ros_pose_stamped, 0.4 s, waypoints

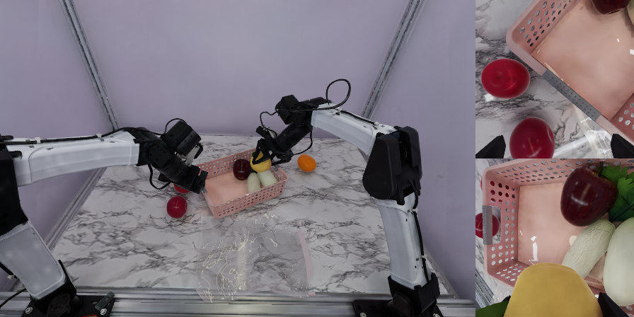R 397 -86 148, -1 59 -81, 45 -72 -53, 70. L 315 144 132, 43 -17 -88, -37 -93 0, 90. Camera -174 3 648, 76 -1 -65, 1 -100 2
right_pose: {position: {x: 0.3968, y: -0.0856, z: 0.1485}, orientation: {x: -0.926, y: -0.219, z: -0.068, w: 0.300}}
right_gripper: {position: 0.0705}
left_pose: {position: {x: 0.3149, y: 0.1440, z: 0.1315}, orientation: {x: 0.953, y: -0.185, z: 0.236, w: 0.046}}
left_gripper: {position: 0.0895}

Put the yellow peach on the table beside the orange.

right_pose: {position: {x: 0.4344, y: -0.2134, z: 0.1374}, orientation: {x: -0.963, y: -0.024, z: -0.071, w: 0.260}}
right_gripper: {position: 0.0659}
left_pose: {position: {x: 0.3907, y: 0.0419, z: 0.1257}, orientation: {x: 0.944, y: -0.040, z: 0.324, w: 0.048}}
left_gripper: {position: 0.0903}
